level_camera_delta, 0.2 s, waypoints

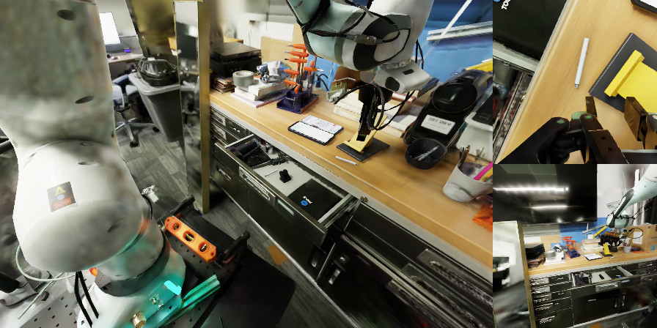R 328 322 507, 13 98 13, 42 -17 89, 29. Camera 429, -2 65 76, 100 3 0

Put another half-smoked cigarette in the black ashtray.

R476524504492522513501
